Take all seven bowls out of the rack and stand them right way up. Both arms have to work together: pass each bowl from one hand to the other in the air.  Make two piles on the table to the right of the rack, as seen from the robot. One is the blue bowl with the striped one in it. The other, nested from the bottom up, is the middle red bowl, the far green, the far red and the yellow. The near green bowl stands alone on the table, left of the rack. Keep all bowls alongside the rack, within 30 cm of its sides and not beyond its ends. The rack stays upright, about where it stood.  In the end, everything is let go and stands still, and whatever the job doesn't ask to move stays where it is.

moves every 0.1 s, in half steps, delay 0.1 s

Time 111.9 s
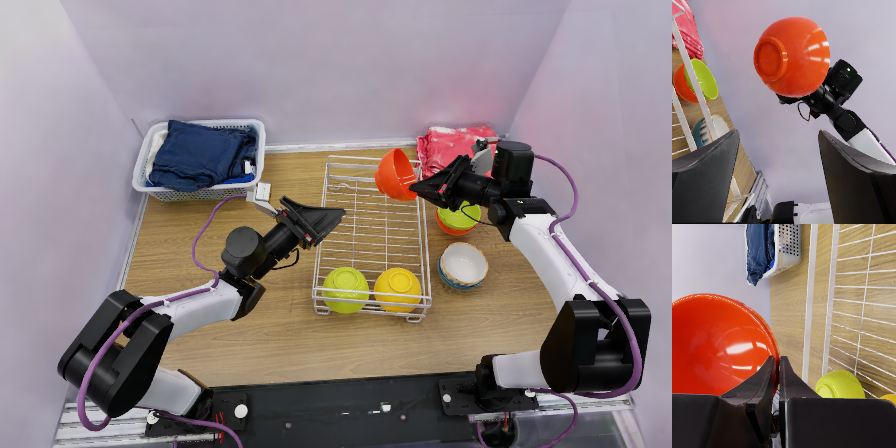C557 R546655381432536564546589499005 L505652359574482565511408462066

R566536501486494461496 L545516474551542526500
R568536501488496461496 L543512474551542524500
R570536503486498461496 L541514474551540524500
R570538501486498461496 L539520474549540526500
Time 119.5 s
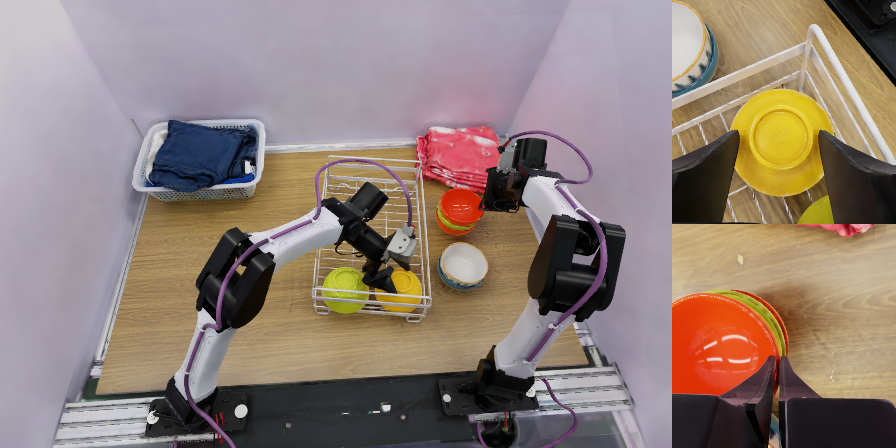C557 R599695398494581559599514491005 L542693340577546455450501414066

R500528506 L494500500
R502524504 L496500502
R502514500 L496500502
R502514500
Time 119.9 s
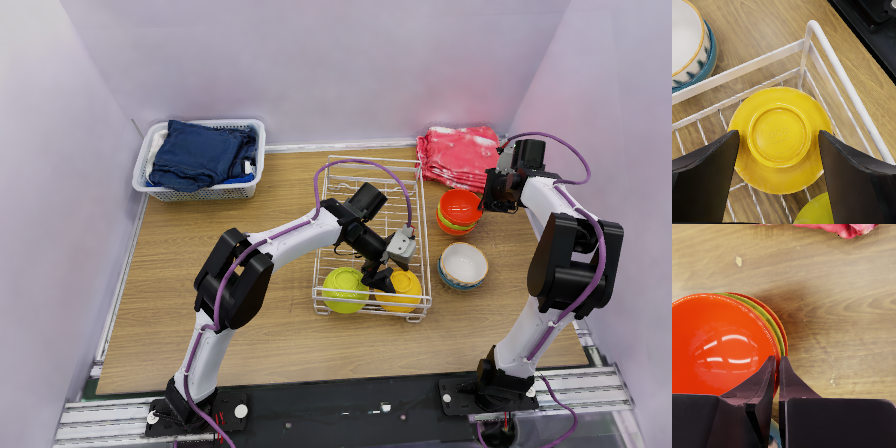C557 R599697399494581559599514491005 L541693340577547456450501413066

R500514498
R502514496
R502514494
R500512492
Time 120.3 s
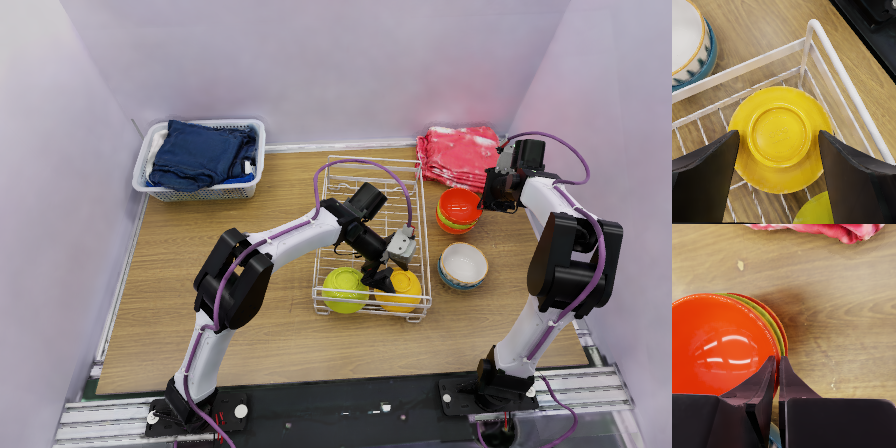C557 R598697400493580560599514492005 L541693340577548457451501413066

R500512492
R500512492
R500512492496502500520 L500500498498502500460
R500512492496502500520 L500500498498502500460
R500500500500500500518 L500500500500500500500
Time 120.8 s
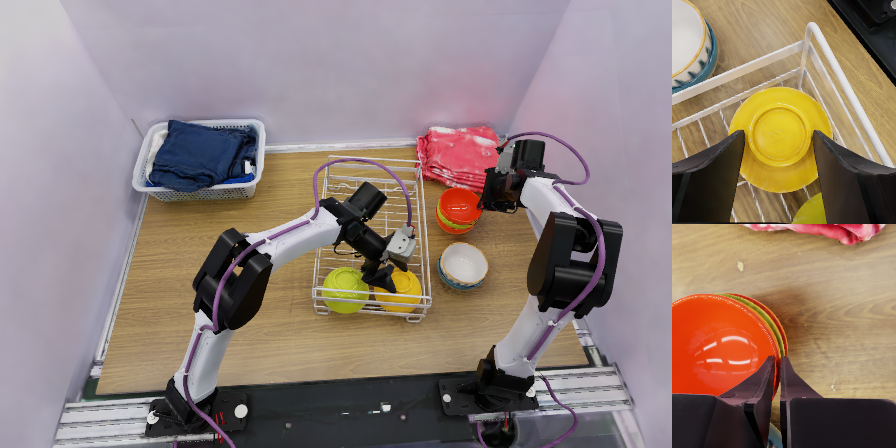C557 R599698399494580559599514492014 L541692340577547457451501413055

R500500500500500500500 L500500500500500500505
R500484506 L500500500500500500505
R500484506 L500500500500500500505
R500484506
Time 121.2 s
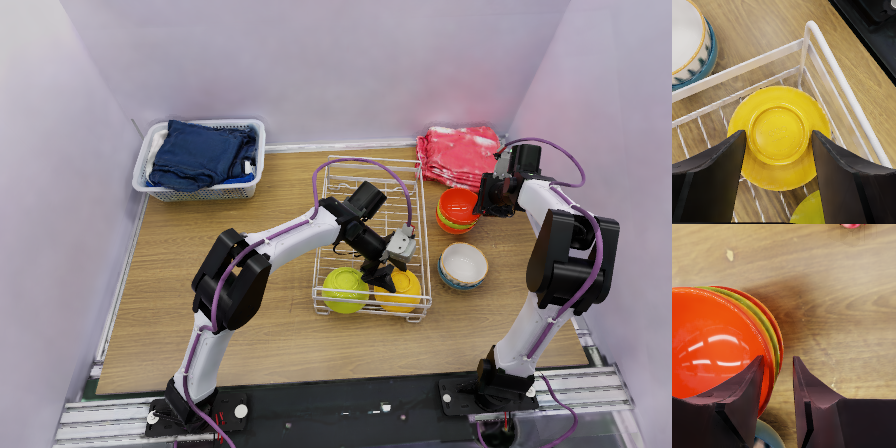C557 R599702398494582557599514491024 L540692340576548457451501413056

R500484506
R500484504
R500484504
R500484504
R500484504
R500472506 L504502500500502496460
R500462506508500500500 L506506498498504496460
R500458506508500500500 L504504496496502498460
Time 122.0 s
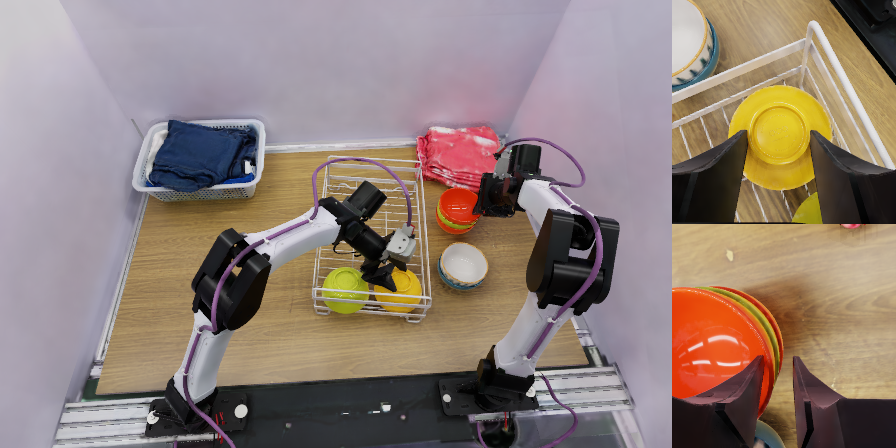C557 R599702398494582557599514491024 L541692340577548458451501413052

R500456506508500500500 L506502496496502498460
R502442506506500500500 L506496502496502498460
R502432504 L508488506
R504418504 L507476516
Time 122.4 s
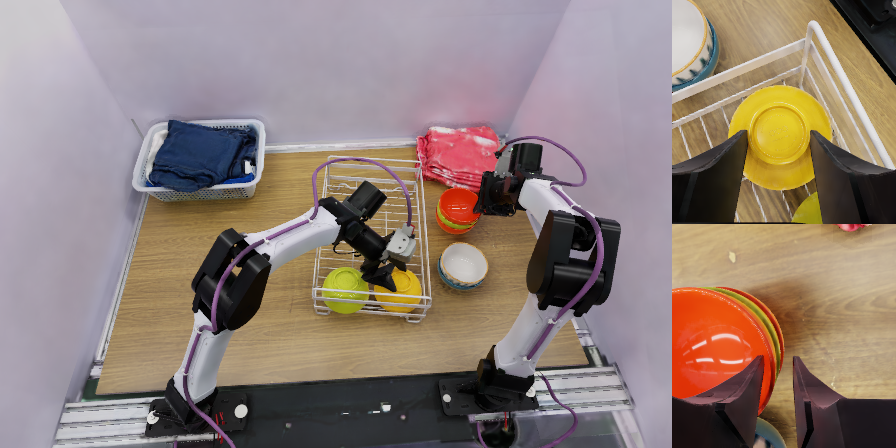C557 R599700399494582557599514491024 L541692340577548458451501413052

R502414500 L509462524
R502422496 L505450532
R502434492 L496450534
R500454490 L489442528492502498490
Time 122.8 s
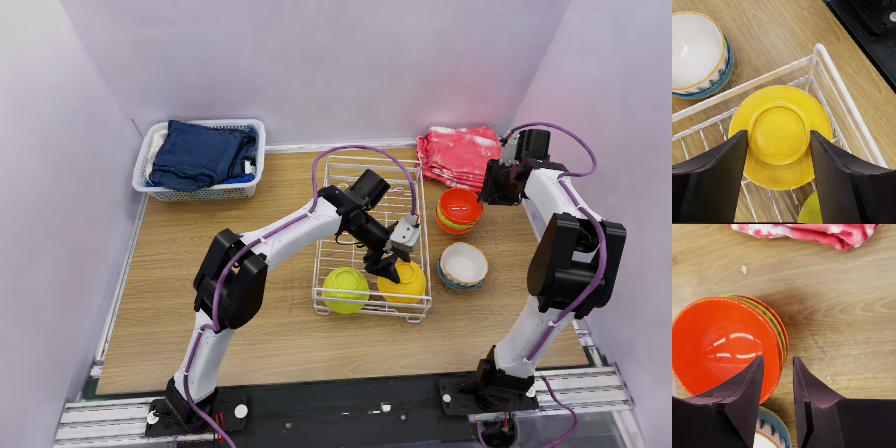C557 R599691400494581559599513491024 L542683343577548459451503413052

R501468488 L485434519490502498490
R500472492 L488452507488502497490
R498466494504500504500 L490450502482498493490
R496460494506498506500 L490452500474494489490
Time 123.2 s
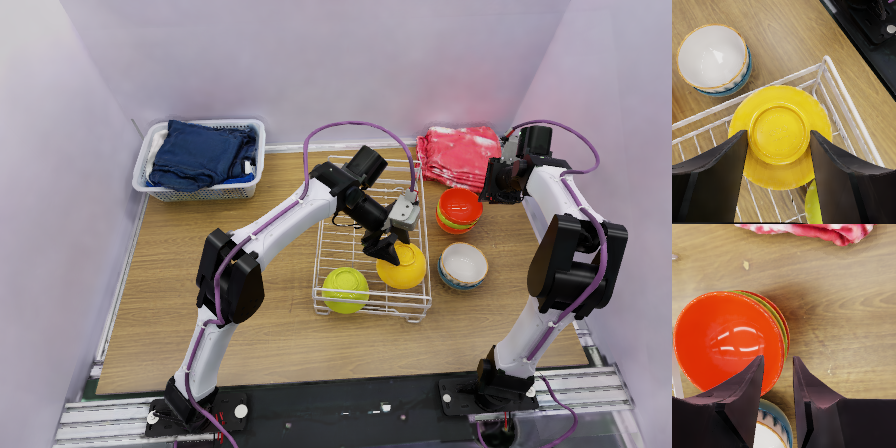C557 R599689399494582557599514491024 L540672346578548460453503412052

R486448491505498514500 L490446504467484484490
R476436489507498522500 L490434506461476476490
R463426486507498530500 L490426506461470470490
R451422482506498536500 L496412510464470464490
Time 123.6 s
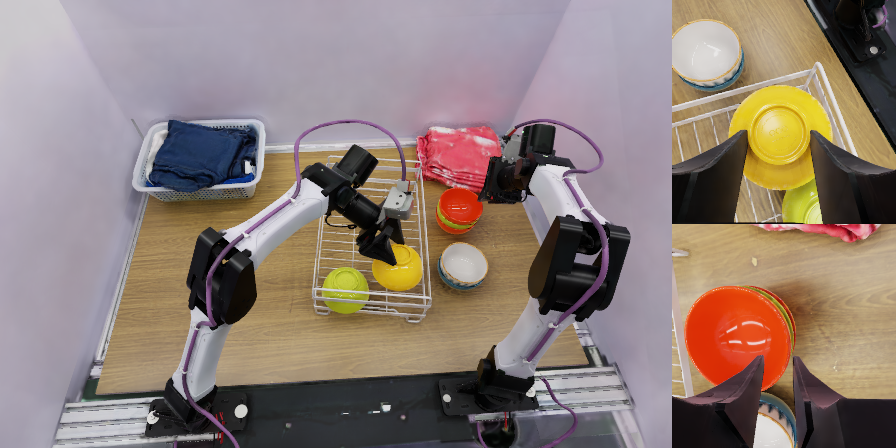C557 R597687398489581557598519492024 L537671346582541461463488408052

R441426475506498540500 L501404518468468458490
R435430471506498544500 L501408524468470458490
R429436469504498544500 L495416526468468460490
R428444465502498546500 L493418530470468461490
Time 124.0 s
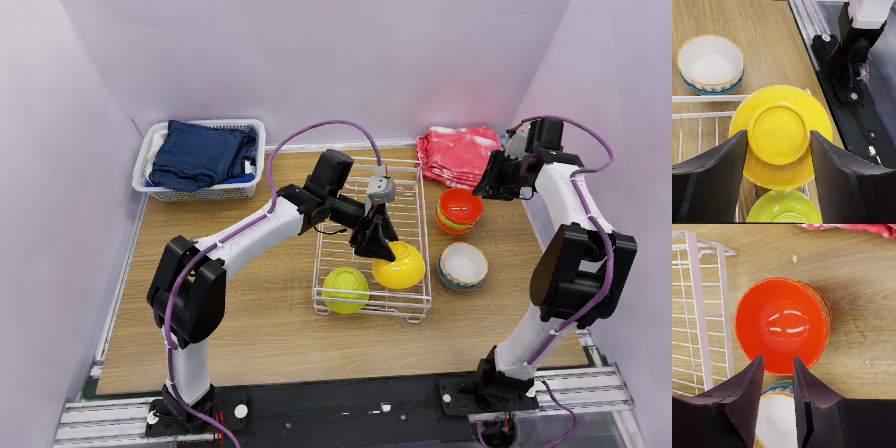C557 R590677396475575561593536493024 L535663346594522473481470406052

R424456460500496546526 L487418527472468461490
R420464458498496548526 L483416529472466463490
R418464460500494548518 L478418533474462463490
R417458466502494546500 L474420535474460465490
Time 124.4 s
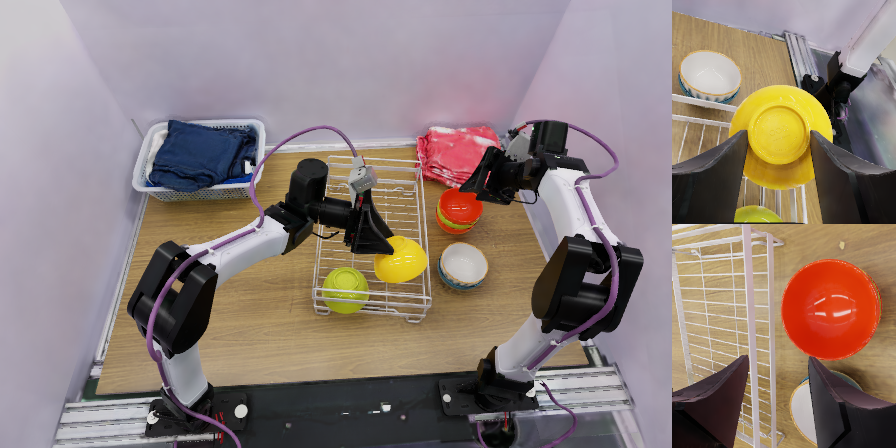C557 R582674392463571560585551493049 L532659347598508484489455411052

R415454472506494546500 L470424535474458465490
R415452474506494546500 L468428537472456465490
R415454474506494546500 L466432538472456465490
R417452474506494546500 L464436538472454467490
